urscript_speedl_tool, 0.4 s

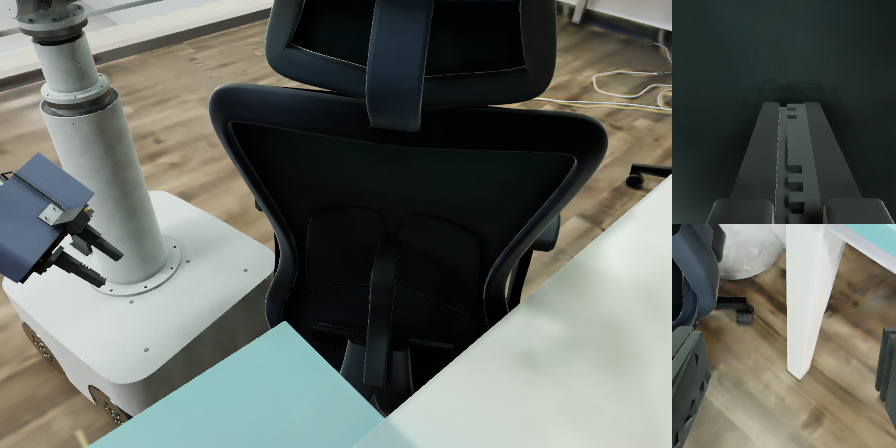R -299 479 488, 70 70 -11, -15 -1 -99, 41. L 257 559 676, 7 58 -81, -100 1 -7, 0. Camera 1353, 0 64 77, 100 0 0

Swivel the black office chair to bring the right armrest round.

speedl(in_tool([0.000, 0.000, 0.000, 0.00, 0.00, 0.00]), a=5) # right
rq_move(127) # right
speedl(in_tool([0.014, 0.049, 0.015, -0.09, -0.01, 0.07]), a=5) # left
rq_move(255) # left
